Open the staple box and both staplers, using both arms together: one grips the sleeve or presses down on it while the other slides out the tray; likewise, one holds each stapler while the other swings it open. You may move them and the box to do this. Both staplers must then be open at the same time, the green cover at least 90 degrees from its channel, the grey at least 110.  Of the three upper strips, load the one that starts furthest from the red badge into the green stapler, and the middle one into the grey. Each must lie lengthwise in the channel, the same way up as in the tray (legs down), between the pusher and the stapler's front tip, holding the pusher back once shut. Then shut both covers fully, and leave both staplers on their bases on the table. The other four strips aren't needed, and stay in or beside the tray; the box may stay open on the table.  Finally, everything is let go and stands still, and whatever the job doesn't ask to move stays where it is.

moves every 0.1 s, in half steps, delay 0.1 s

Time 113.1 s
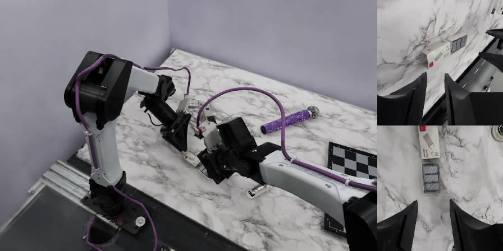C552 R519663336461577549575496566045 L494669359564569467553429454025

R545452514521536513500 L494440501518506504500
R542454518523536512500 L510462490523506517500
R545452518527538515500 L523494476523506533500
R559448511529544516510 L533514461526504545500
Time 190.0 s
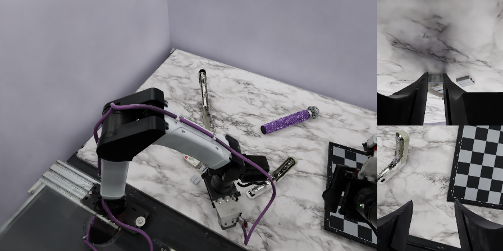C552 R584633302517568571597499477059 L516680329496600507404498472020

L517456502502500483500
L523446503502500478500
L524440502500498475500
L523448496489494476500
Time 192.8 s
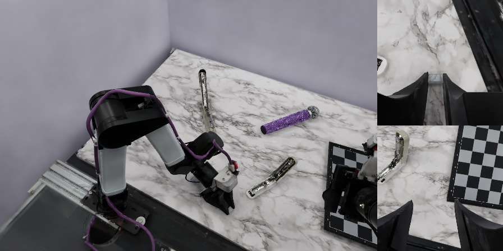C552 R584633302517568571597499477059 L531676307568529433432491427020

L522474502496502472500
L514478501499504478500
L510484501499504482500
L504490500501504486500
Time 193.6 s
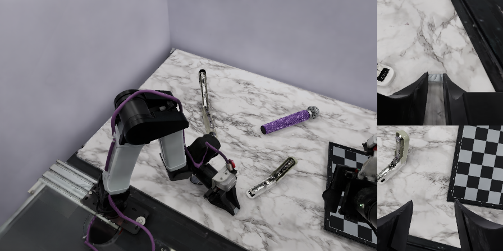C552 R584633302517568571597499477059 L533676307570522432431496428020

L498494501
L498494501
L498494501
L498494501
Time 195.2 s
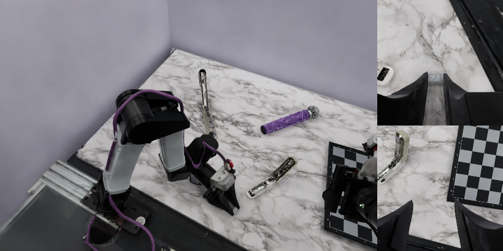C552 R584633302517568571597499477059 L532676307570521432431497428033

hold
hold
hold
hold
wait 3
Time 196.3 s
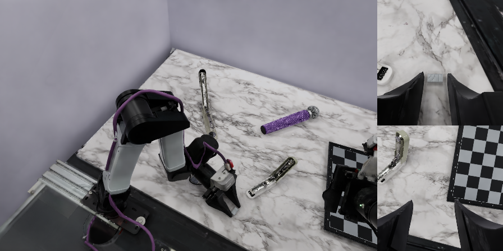C552 R584633302517568571597499477059 L532676307570521432431496428034

L504496503
L504496503
L504498503
L503498501
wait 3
L505490504501500497500
L507480505503500494500
L512460505508500489500
L515448506511500487500
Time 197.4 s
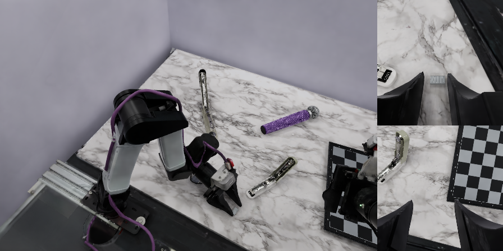C552 R584633302517568571597499477059 L533673308571520432431500428034

L510462501513500499500
L504486500518498515500
L495518496517498530500
L485542490515498542500
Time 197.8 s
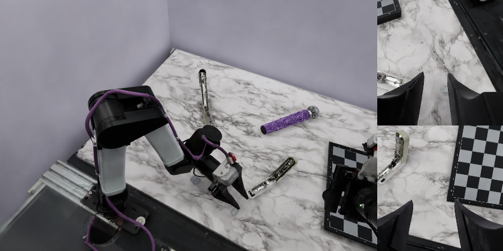C552 R584633302517568571597499477059 L537664309572523434431510428034

L479556491512496546500
L476556490517496550500
L477546492521496550500
L480532493524498546500
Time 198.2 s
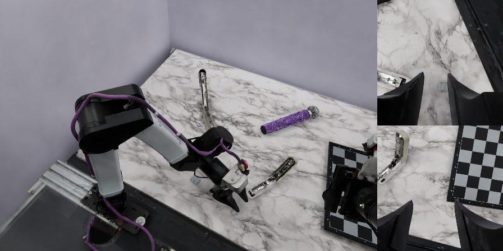C552 R584633302517568571597499477059 L536668307566541437430503428034

L480524497525498544500
L477528499520496539500
L475530500515496535500
L475528500509498525500
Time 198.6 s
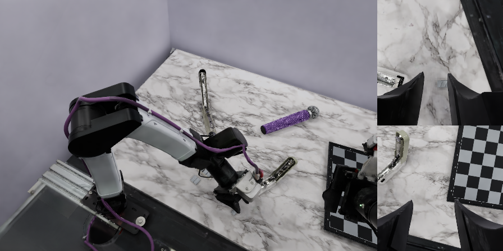C552 R584633302517568571597499477059 L536669307559557443430501428034

L479520500505498518500
L487514501503500510500
L493508499501500506500
L496504497
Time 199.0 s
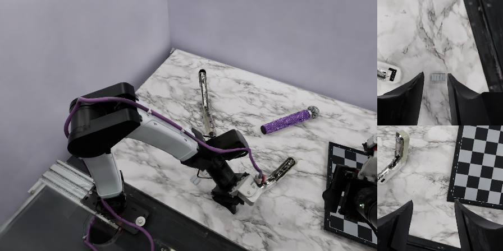C552 R584633302517568571597499477059 L534671307556562445431498428034

L499502498
hold
hold
hold
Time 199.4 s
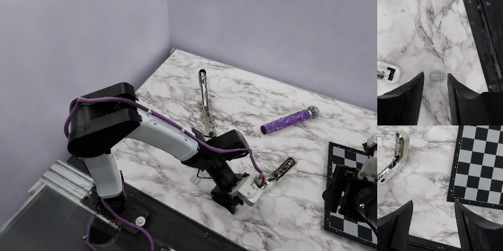C552 R584633302517568571597499477059 L534671307555562445431497428034

hold
L501510497
L503518496
L503522496
L503528496
L501532497501496502500
L499532498
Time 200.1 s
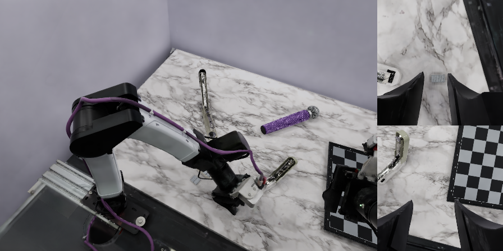C552 R584633302517568571597499477059 L535672307556562444430499428034

L495534498
L490534499497496504500
L485532497497496506500
L482530496495496507500
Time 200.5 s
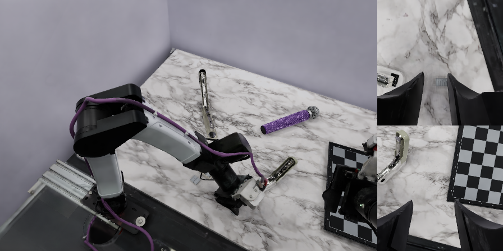C552 R584633302517568571597499477059 L536673307557561445430501428034

L482528496495496507500
L482528496495496507500
L482528496496498509500
L483524498496498509500
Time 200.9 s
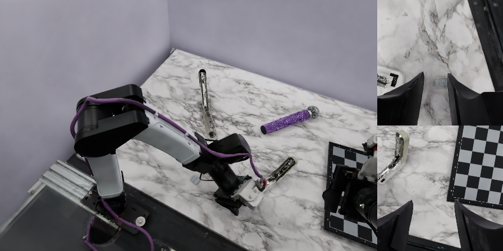C552 R584633302517568571597499477059 L535675306556562445430500428034

L490514499497498506500
L496504500
hold
hold
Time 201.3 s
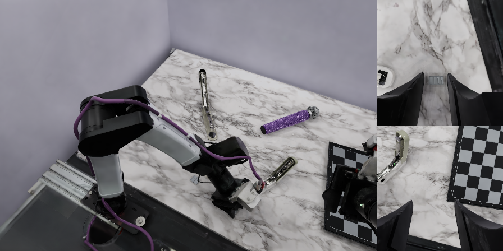C552 R584633302517568571597499477059 L534677306555563445431497428034

hold
L498502501
L496504505501498502500
L496504505
L496504505
L496504505
L497502504
L497502504
L500500504
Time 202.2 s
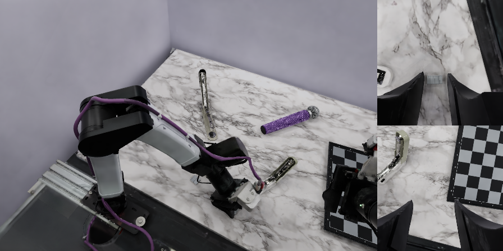C552 R584633302517568571597499477059 L533677306555563445431497427034

hold
hold
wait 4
L500500500500500500494
L500500500500500500494
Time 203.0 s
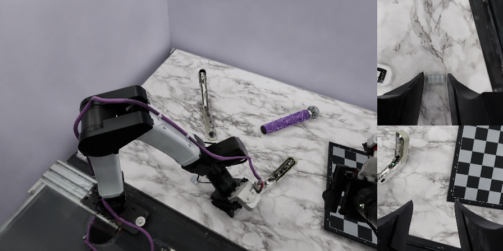C552 R584633302517568571597499477059 L533677307555563446432497427033

L499500498500500500488
L500500500500500500488
L500500500500500500488
L499500498500500500488
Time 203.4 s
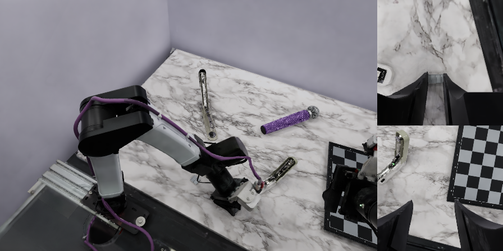C552 R584633302517568571597499477059 L533677307555563446432497427020

L499500498500500500494
L499500498500500500494
L500500500500500500494
L500500500500500500504
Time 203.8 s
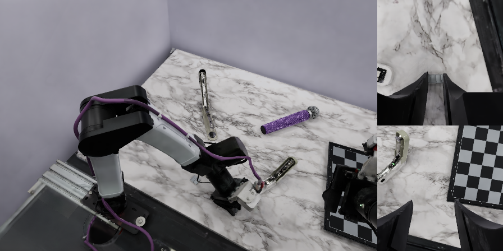C552 R584633302517568571597499477059 L533677307555563446432497427020

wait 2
L503486501501500497500
L505474502502500492500
L508462502503500489500
L513450502503500485500
L517440506504502482500
L519438510503504485500
L529432527499512494500
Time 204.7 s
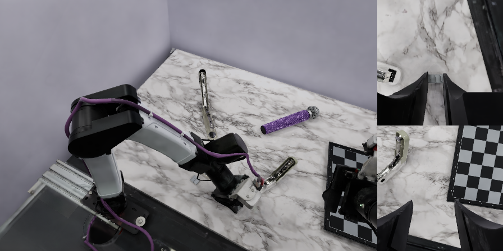C552 R584633302517568571597499477059 L535672307559561447432502427020

L541420544496522500500
L558416559493532504500
L547440551490538510500
L516476528487538519500
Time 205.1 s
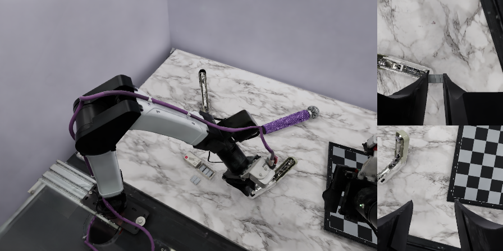C552 R584633302517568571597499477059 L546659319558560445428505430020

L494502510485536522500
L490506503485532518500
L498500505486530512500
L501496506486524508500
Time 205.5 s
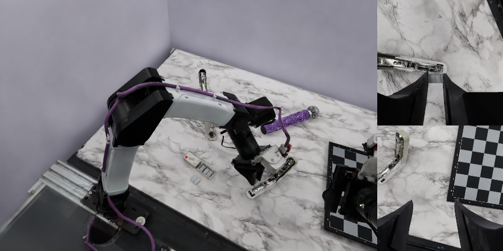C552 R584633302517568571597499477059 L548662324542564436420494441020

L502492503487522505500
L497488495488516502500
L502488495489514501500
L503488494488514500500
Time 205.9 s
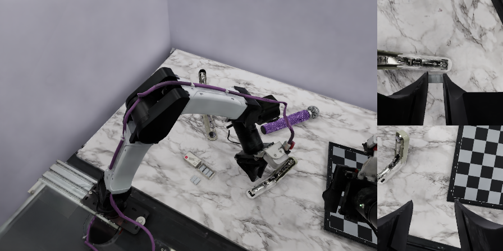C552 R584633302517568571597499477059 L548664326537565433417490445020

L509488500488512500500
L511490503488512500500
L507490501488510500500
L504488495488508500500
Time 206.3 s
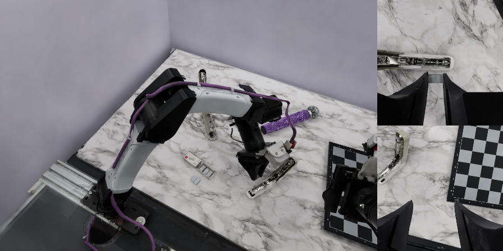C552 R584633302517568571597499477059 L550664328533565431415489448020

L501484490490508499500
L499482487489506497500
L503482489491506496500
L503484489491504496500
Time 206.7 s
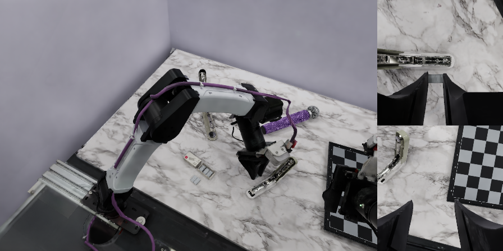C552 R584633302517568571597499477059 L550665328532565431415488449020

L503484489489504497500
L504486491491504496500
L503490494494502497500
L500496496
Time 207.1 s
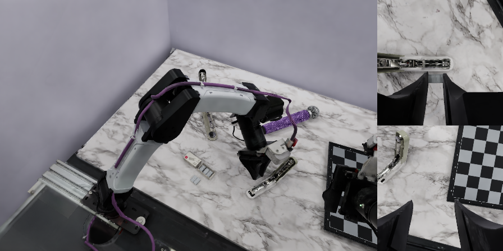C552 R584633302517568571597499477059 L550663327532561428414488451020

hold
hold
hold
hold
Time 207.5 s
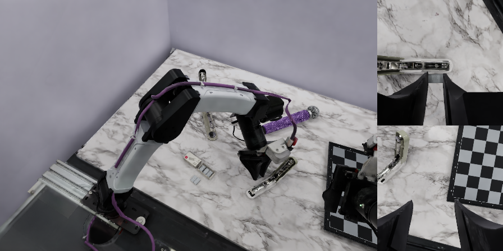C552 R584633302517568571597499477059 L550662326532561427413487452020

L504508491
L506514483
L509516479
L510522476
L509520474
L509520474
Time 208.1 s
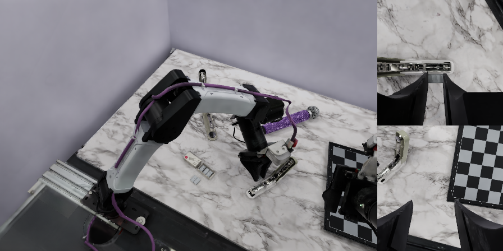C552 R584633302517568571597499477059 L551664325532561427413488451020

L508520477499500503500
L506522483
L504524486
L502524487
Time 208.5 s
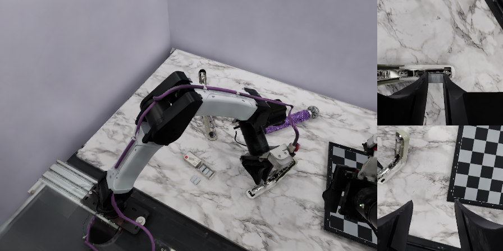C552 R584633302517568571597499477059 L552665324533560427413489452020

L499522487
L498520488
L498516488
L497516486
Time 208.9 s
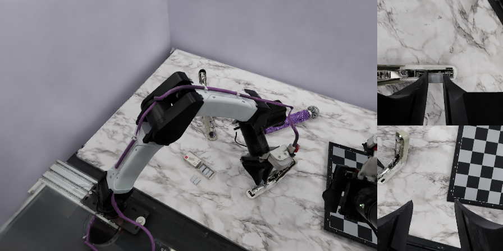C552 R584633302517568571597499477059 L553666324533560427413489451020

L497516486
L498514488
L501508493
hold
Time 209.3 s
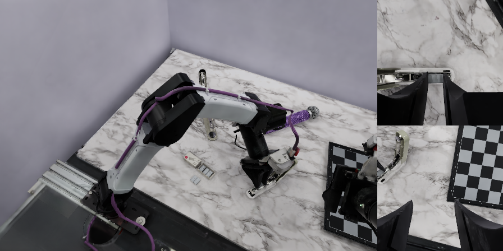C552 R584633302517568571597499477059 L552668322532560427413487452020

hold
hold
hold
hold
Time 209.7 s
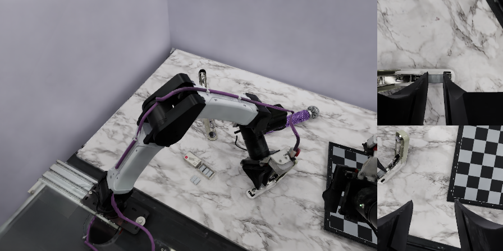C552 R584633302517568571597499477059 L552668322532560427414487451020

hold
L498504501
L497506502
L496510500
L498510501
L500510500
L501508502
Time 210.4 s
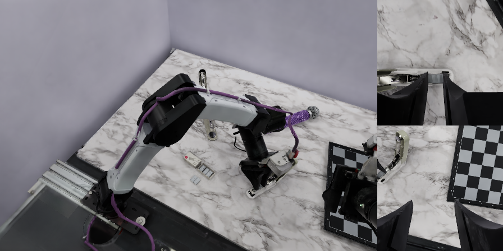C552 R584633302517568571597499477059 L552669321531560427414486451020

L501506502
L501504502
hold
hold
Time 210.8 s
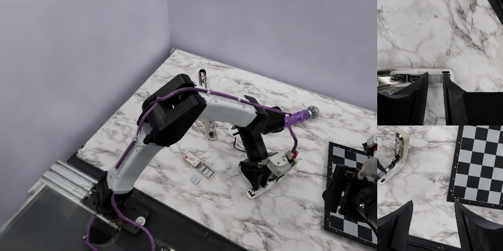C552 R584633302517568571597499477059 L552670321532560427414487451020

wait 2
L500504500
L500506500
L500508500
L500508500
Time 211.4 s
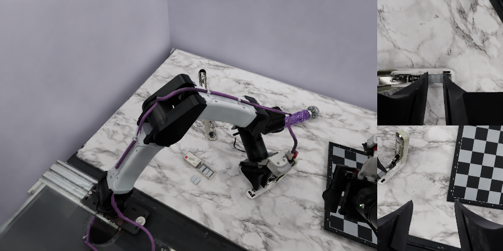C552 R584633302517568571597499477059 L552670321532560427414487451020

L500508500
L500508500
L500506500
hold
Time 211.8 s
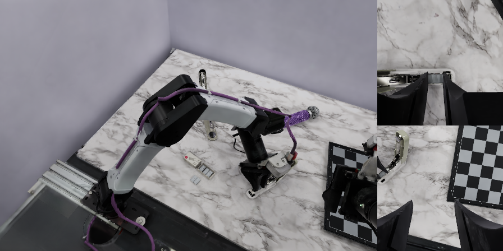C552 R584633302517568571597499477059 L552671321532560427414487451020

hold
hold
hold
hold
L498502501503500501514
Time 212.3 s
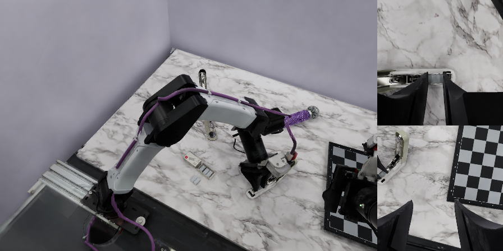C552 R584633302517568571597499477059 L552671321532560427414487452020

L498502501501500502508
L500502500501500502506
hold
hold
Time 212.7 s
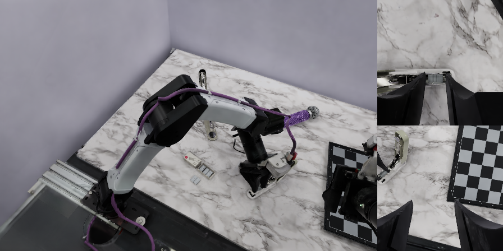C552 R584633302517568571597499477059 L552671321532560427413487452028

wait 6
L502488503503500498500
L505476504503500494500
L506444506506500485500
L508412509511500478500
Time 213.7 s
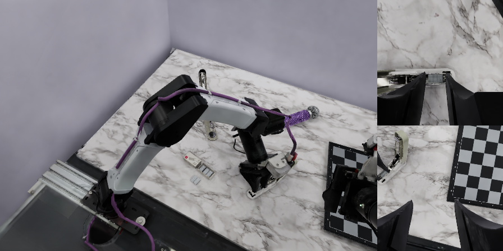C552 R584633302517568571597499477059 L552672321532561427413487452028

L483390514511494475500
L457372517512488473500
L429388517509484474500
L419414523505482476500
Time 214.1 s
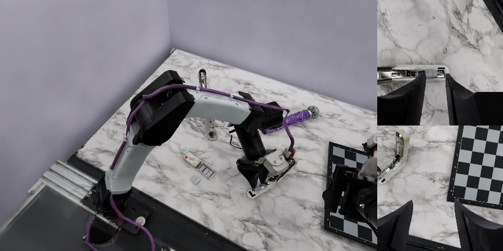C552 R584633302517568571597499477059 L546661321537563431414494449028

L429446529504482482500
L431472528503482485505
L429484524502482487505
L423486523504482486500
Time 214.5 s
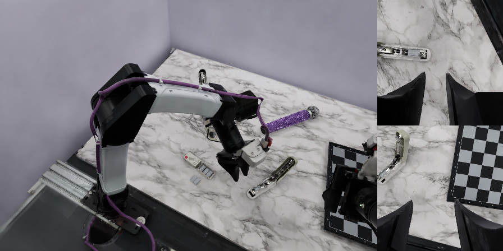C552 R584633302517568571597499477059 L531659325544563436420495440033

L426492523502480487500
L430500523502482487500
L431514520501484490500
L450510517503490489500
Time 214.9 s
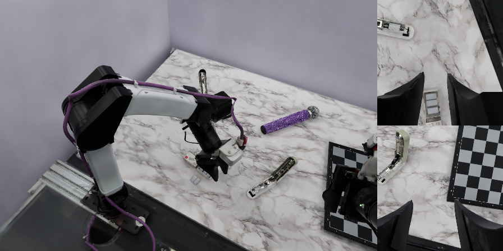C552 R584633302517568571597499477059 L519661327548563440427492432033

L462514514504492486500
L473514513506496483500
L475518512506496483500
L479514512506496483500
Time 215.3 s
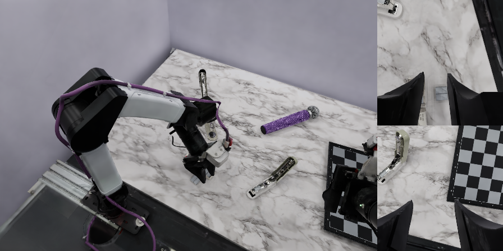C552 R584633302517568571597499477059 L512667328550564441431489429033

L488506511508498482500
L495498512510500481500
L499494510509500479500
L500494512510500481500
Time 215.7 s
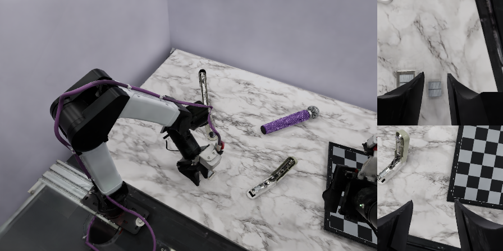C552 R584633302517568571597499477059 L509671329551564443432490428033

L497494511508500482500
L499494510508500482500
L497496511506500483500
L498496508506500483500
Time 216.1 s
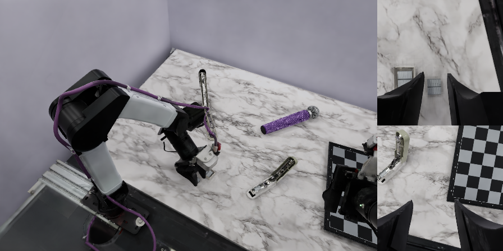C552 R584633302517568571597499477059 L507673329552564444433491427033

L502490508506500483500
L505488504505500484500
L506486503506502485500
L507484505506502485500
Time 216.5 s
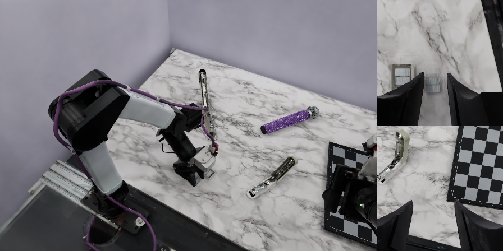C552 R584633302517568571597499477059 L507674330553564444433492426033

L506484503506502485500
L506484503504500486500
L505486502502500487500
L506490499500500491500
